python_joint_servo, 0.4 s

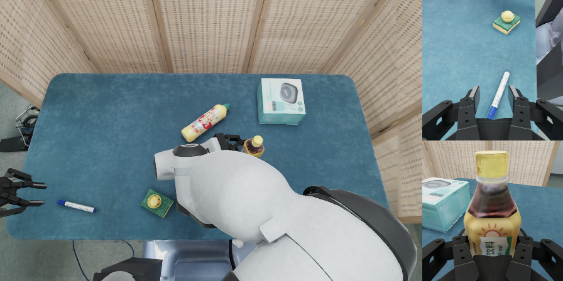R joints 34 27 5 -126 -67 100 109, 477 -145 110, 33 -87 -37, -93 -36 1, 52. L joints 43 6 13 -136 -27 107 101, 280 496 147, 7 -64 -76, -96 -24 11, 40. Camera 222 -16 853, 36 1 -93, 7 -100 1
right.servo_j([0.589, 0.478, 0.081, -2.194, -1.167, 1.743, 1.902])
right.gripper.move(0.052)
left.servo_j([0.754, 0.102, 0.230, -2.380, -0.474, 1.868, 1.768])
left.gripper.move(0.040)

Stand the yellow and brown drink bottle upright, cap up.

right.servo_j([0.594, 0.502, 0.078, -2.170, -1.183, 1.731, 1.904])
right.gripper.move(0.012)
